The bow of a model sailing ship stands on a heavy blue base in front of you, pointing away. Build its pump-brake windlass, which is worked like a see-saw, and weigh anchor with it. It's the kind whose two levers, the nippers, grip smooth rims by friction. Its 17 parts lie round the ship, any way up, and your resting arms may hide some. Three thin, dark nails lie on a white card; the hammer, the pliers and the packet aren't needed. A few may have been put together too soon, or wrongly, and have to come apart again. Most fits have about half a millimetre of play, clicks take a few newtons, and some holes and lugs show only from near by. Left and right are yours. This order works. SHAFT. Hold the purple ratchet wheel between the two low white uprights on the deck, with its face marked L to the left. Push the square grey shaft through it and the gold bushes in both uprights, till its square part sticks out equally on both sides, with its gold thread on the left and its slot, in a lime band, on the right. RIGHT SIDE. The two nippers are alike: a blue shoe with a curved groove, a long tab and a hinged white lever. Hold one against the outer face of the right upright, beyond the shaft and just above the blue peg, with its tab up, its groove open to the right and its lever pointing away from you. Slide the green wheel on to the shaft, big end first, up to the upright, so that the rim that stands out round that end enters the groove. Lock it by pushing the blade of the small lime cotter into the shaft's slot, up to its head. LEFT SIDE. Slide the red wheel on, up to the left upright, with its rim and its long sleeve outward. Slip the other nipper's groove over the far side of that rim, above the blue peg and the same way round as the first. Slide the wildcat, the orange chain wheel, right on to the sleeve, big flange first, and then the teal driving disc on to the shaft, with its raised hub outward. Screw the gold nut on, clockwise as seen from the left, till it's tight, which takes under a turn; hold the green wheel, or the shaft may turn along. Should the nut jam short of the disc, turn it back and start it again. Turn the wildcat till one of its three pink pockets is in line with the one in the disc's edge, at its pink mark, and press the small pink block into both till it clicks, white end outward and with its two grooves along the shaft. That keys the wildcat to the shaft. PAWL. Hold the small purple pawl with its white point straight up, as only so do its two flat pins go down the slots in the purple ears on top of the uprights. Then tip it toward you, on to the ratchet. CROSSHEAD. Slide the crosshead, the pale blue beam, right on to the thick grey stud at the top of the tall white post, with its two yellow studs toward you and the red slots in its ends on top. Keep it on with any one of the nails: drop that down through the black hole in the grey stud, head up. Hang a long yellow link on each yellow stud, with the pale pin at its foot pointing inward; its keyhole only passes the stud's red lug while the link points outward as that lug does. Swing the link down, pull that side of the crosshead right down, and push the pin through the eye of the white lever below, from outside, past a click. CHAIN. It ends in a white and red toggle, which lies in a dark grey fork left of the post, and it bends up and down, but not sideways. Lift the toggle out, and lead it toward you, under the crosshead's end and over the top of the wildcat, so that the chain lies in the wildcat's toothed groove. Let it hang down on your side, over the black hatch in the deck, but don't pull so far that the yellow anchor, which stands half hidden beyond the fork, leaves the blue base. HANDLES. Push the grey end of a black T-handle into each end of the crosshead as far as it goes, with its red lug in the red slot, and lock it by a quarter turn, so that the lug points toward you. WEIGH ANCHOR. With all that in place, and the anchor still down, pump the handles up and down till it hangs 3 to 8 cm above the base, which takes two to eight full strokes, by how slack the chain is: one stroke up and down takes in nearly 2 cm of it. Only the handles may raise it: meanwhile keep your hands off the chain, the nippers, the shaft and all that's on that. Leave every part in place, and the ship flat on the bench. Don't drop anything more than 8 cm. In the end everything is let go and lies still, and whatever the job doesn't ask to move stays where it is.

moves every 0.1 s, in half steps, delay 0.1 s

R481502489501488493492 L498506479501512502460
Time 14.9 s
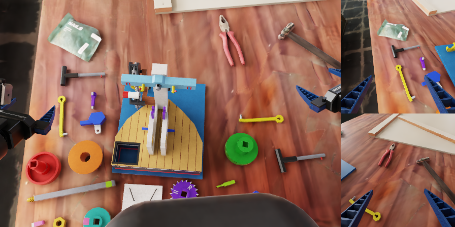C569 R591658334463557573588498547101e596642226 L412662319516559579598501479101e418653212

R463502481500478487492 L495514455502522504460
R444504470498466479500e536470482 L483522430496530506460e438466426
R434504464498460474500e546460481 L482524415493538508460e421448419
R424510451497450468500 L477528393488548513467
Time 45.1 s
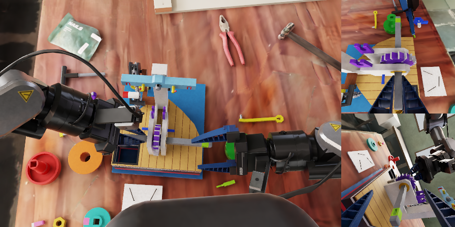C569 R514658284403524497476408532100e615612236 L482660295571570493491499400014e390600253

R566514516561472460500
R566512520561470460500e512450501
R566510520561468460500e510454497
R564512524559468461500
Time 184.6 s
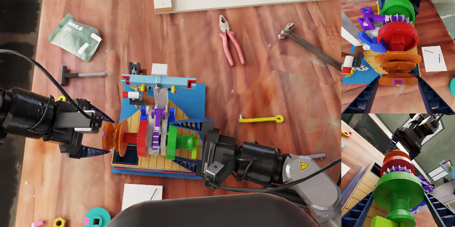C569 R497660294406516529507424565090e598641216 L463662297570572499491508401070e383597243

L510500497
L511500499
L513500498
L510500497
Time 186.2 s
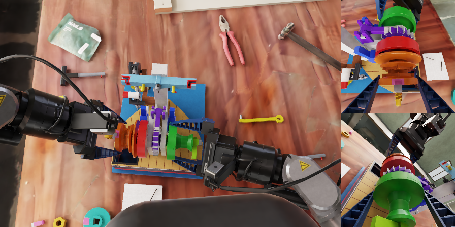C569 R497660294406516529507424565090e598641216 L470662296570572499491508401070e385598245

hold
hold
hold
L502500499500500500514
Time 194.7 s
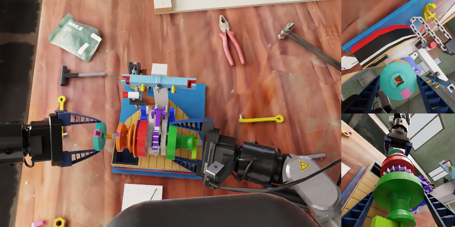C569 R497660294406516529507424565090e598641216 L456661297590539520507443582070e379600231

L507500501
L503500501
hold
hold
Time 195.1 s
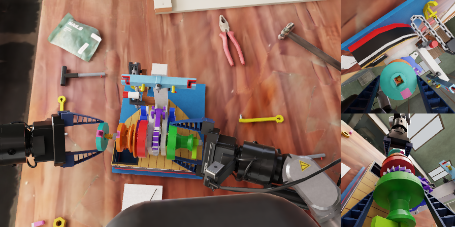C569 R497660294406516529507424565090e598641216 L458661297590539520507443582070e379600231

hold
L504498500
L507496501501498502490
L508496498
L506498499
L506500499
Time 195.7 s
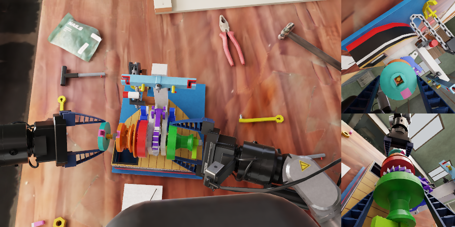C569 R497660294406516529507424565090e598641216 L459661297589540521506442581070e379600230

L506500499
L508500498
L508500498
L510500497
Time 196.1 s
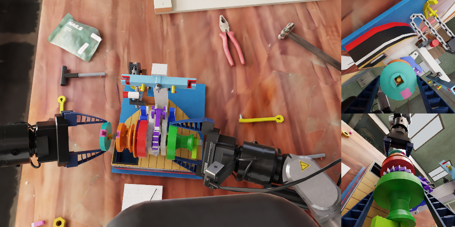C569 R497660294406516529507424565090e598641216 L460661297589540521506442581070e379600230

L511500499
L513498498
L511498499
L508500498
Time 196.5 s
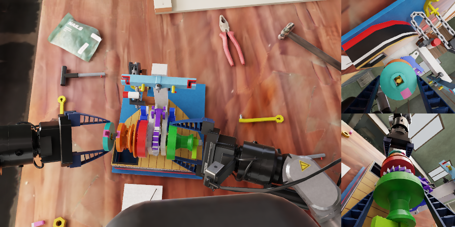C569 R497660294406516529507424565090e598641216 L462661297589540521506442581070e379600231

L506500499
L506500499
L506498499
L510498497
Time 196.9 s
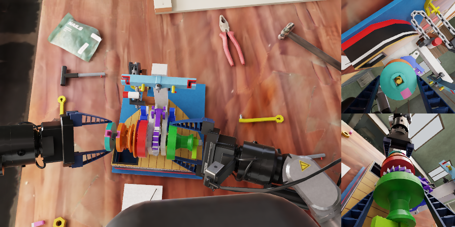C569 R497660294406516529507424565090e598641216 L463661297589540521506442582070e379600231

L513500498
L513500498
L510498497
L510500497
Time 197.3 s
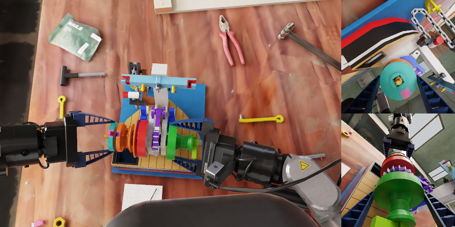C569 R497660294406516529507424565090e598641216 L465661297589540521506442581070e379600231

L513500498
L513498498
L507500496
L504500498
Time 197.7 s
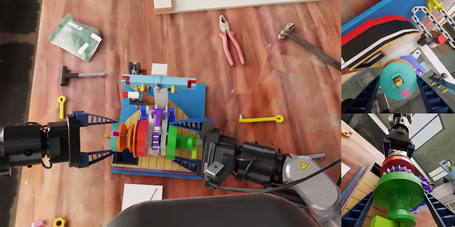C569 R497660294406516529507424565090e598641216 L466661297589540521506442582070e379600232

L504500498
L504500498
L504500498
L504500498
L504500498
L504500498
L504500498500500500514
L504500498500500500513
L503498496499500498509
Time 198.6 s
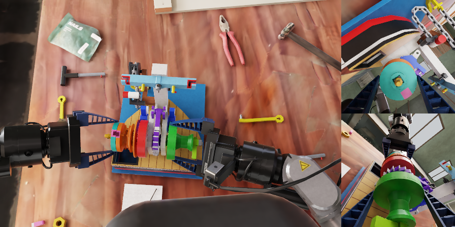C569 R497660294406516529507424565090e598641216 L466661297589540521506442581077e379600232

L500500500
hold
hold
hold
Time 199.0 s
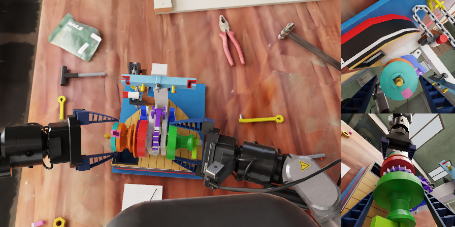C569 R497660294406516529507424565090e598641216 L467661296589539521506443582082e379600231

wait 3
L479492495
L459482490501502502500
L445490481511514508500
L444500470522526511500
L447514462529536517460
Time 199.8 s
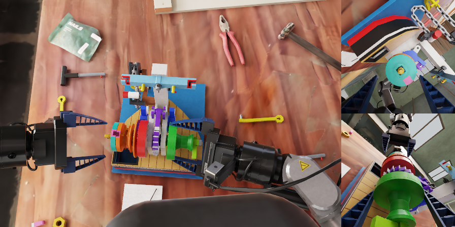C569 R497660294406516529507424565090e598641216 L459659293590541517514438577082e378597229

L450522458534544519460
L451522457539550520465
L450524454542554521484
L449524452545556522494
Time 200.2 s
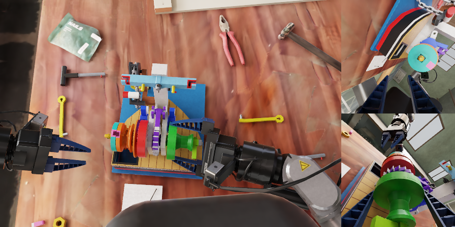C569 R497660294406516529507424565090e598641216 L448663283586551498546425548036e378596230

L447526453543554523500
L447524453543554523500
L449524452543556523500
L448526450542556521500e493472472
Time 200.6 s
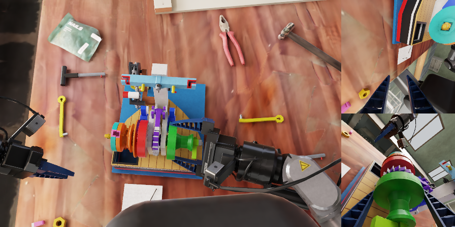C569 R497660294406516529507424565090e598641216 L435670272570570484570429491033e377590228

L447526448542554521500e494464465
L447526448543554523500
L447526448543556523500
L449526448540554522500
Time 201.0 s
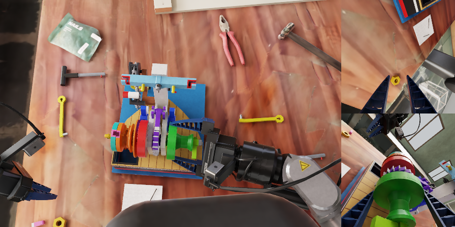C569 R497660294406516529507424565090e598641216 L425675263553584485567448447033e376582222

L449526448538550521500
L454524449533546521500
L458522452530542519500
L466518459527536513500
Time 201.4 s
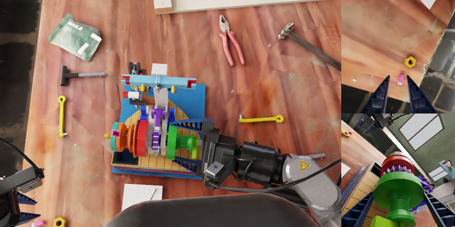C569 R497660294406516529507424565090e598641216 L415680255535594495546478414033e379568215

L468516463522530513500
L472512467520526512500
L478510471516522510500
L488506481507512505500
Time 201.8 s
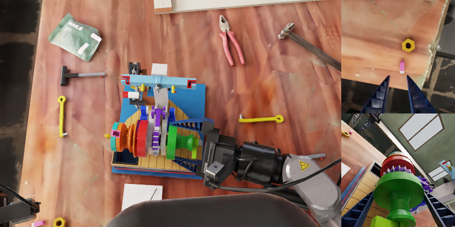C569 R497660294406516529507424565090e598641216 L409683249526596505526498404033e382559213

L497502490
hold
hold
L505514497499498498500
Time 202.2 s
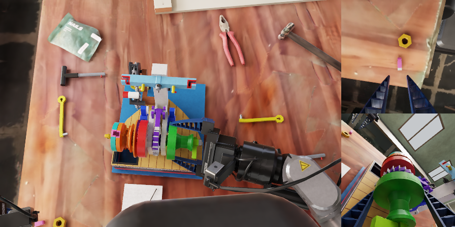C569 R497660294406516529507424565090e598641216 L408683247525597506523500403033e382558213

L511526495
L509518495
L507516501
L505518502
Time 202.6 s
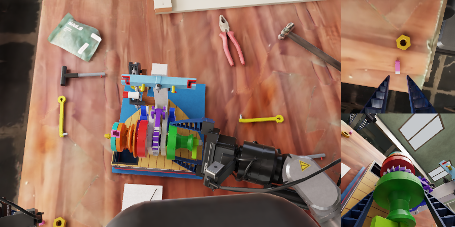C569 R497660294406516529507424565090e598641216 L409687247525597506524500403033e381561213

L504514500
L504512500
L504512500
L503512501
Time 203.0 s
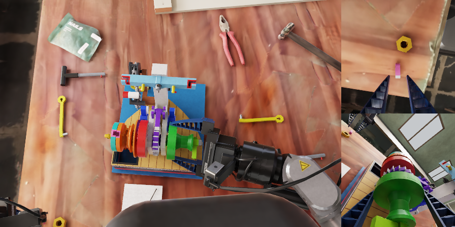C569 R497660294406516529507424565090e598641216 L410690247525597506524500403033e380564214

L503512501
L503512501
L503512501
L503510501
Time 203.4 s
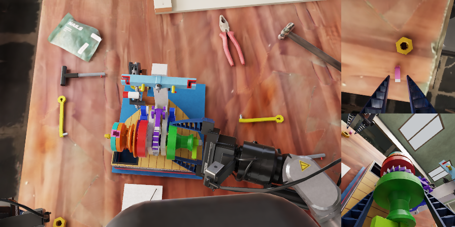C569 R497660294406516529507424565090e598641216 L411692247525597506524500403033e379567214

L503504501
hold
L500500500498500501468
L500500500498500501468
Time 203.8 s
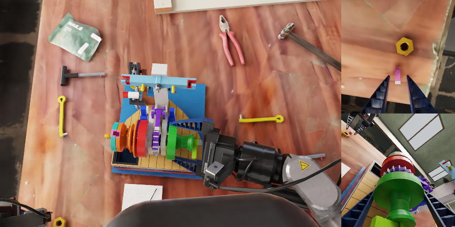C569 R497660294406516529507424565090e598641216 L411693247525597506524499403025e378568214

L499500503500500500483
L498500501500498500491
L500500500500500500491
L499500498500500500491
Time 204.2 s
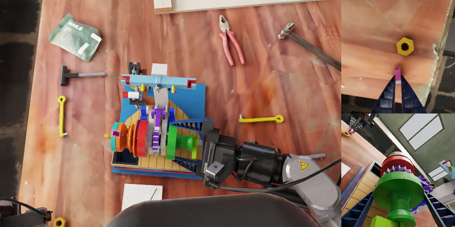C569 R497660294406516529507424565090e598641216 L411693247525597506524499403010e378568214

hold
hold
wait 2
L500476500
L500452500
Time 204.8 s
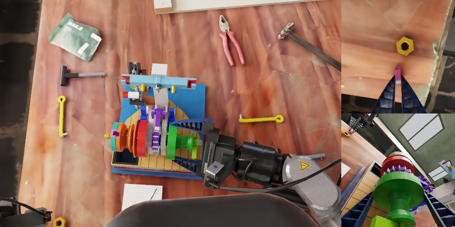C569 R497660294406516529507424565090e598641216 L411691246526597505524499403010e379566214

L505442509492488497492
L514442515484478495492
L531450529474464493492
L541458537463450490492
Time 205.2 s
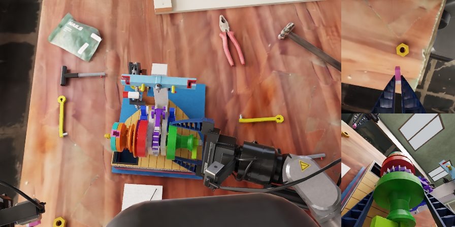C569 R497660294406516529507424565090e598641216 L413681247528596498537488408010e381561214

L555458546460446487492
L558456549457444486492
L564456551457444486492
L564456551457442486491
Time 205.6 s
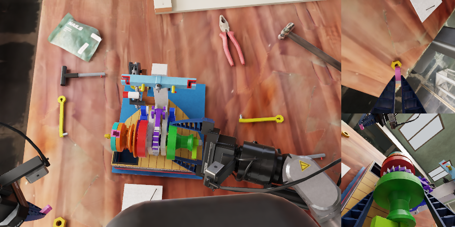C569 R497660294406516529507424565090e598641216 L424673254540590481567457440010e377574218

L565454552456442484492
L564452551454444485492
L564452551453446486492
L563454549450446485492
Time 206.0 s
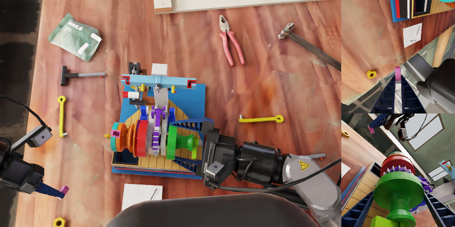C569 R497660294406516529507424565090e598641216 L438663263559576473577437492010e377587226

L562454551449446483492
L558454553447448484492
L557454554445450485492
L555452555444452483492
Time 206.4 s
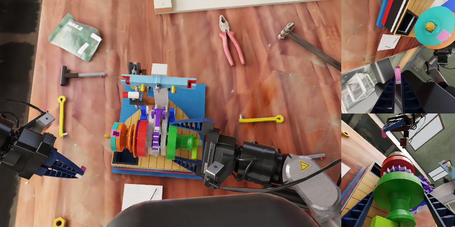C569 R497660294406516529507424565090e598641216 L452652275580555475559439554010e379596234

L551454557444454483492
L547458557444456483492
L543466554447462484492
L537474551452468484492
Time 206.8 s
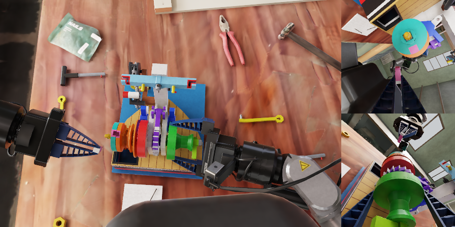C569 R497660294406516529507424565090e598641216 L462643287592536484529465589010e381599238

L531484543458472488492e507498519
L525492537463474490492e505490515
L514514524472484494491
L509530513482492496492
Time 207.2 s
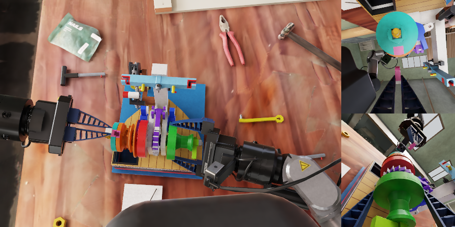C569 R497660294406516529507424565090e598641216 L467641294596526492511487598010e383600241

L505522506492496497492
L501508502e502494504
Le499490503
hold
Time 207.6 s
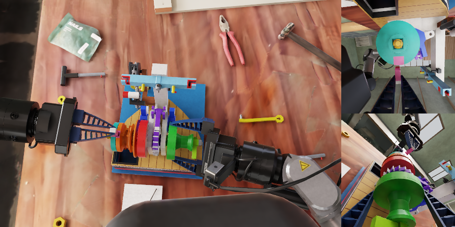C569 R497660294406516529507424565090e598641216 L468644295597523493509492599010e384602242

hold
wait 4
L501502502
L503506501501498502492
L503508501
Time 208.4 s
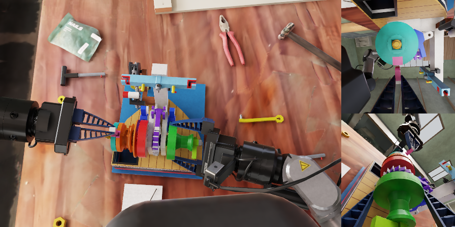C569 R497660294406516529507424565090e598641216 L468644295597524494508492599010e384601243

L501508497e503484510
L499508498e505480513
L497506499
L498506501
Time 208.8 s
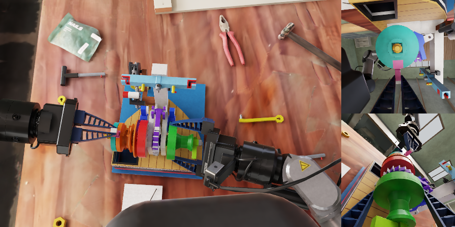C569 R497660294406516529507424565090e598641216 L468646295597524494508492599010e384599244

L500506500
L502508499
L500510500e507490514
L500510500e506484517
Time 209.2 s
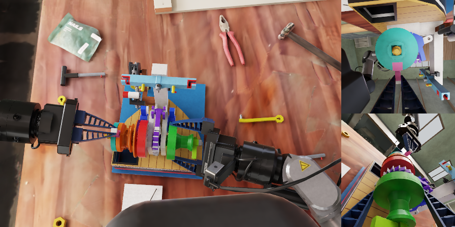C569 R497660294406516529507424565090e598641216 L468647295597524494508492599010e385599245

L500510500
L498510501
L500510500
L499510498
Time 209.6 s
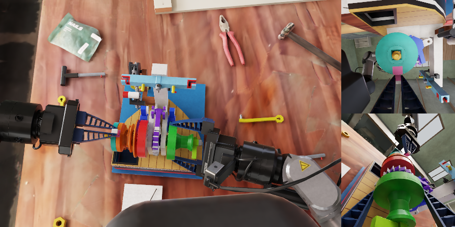C569 R497660294406516529507424565090e598641216 L468648296597524494508492599010e385598247

L499510498
L499508498e505492511
L499506498e505492509
L499506498
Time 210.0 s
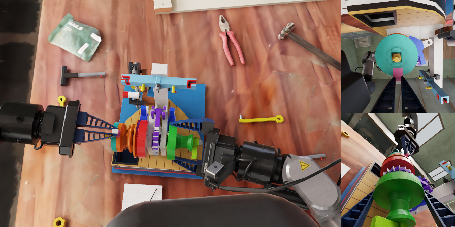C569 R497660294406516529507424565090e598641216 L468649296597524495508491599010e386598247

L499506498
L499506498
L499506498
L499506498
L499506498
L499506498498500501514
L499506498498500501506
L499506498
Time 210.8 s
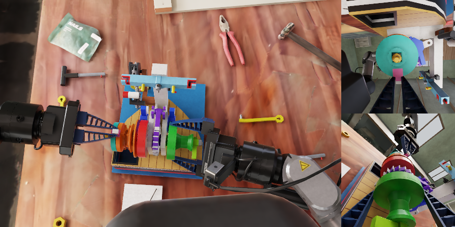C569 R497660294406516529507424565090e598641216 L468649296597524494508492599015e386597248

hold
hold
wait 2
L499476498
L498450496
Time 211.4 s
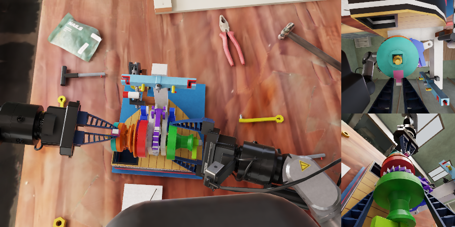C569 R497660294406516529507424565090e598641216 L468649295597524494508493599016e386596247

L494446488519510502500
L493458477535520502500
L488484463548528502535
L484502454558534504535
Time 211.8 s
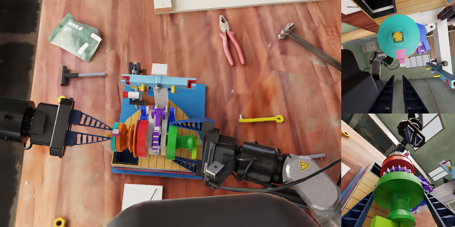C569 R497660294406516529507424565090e598641216 L467642291596527489518476595022e384591245

L481518449562538507521
L478526448564540506500
L476532449563542504500
L476536452561542505500
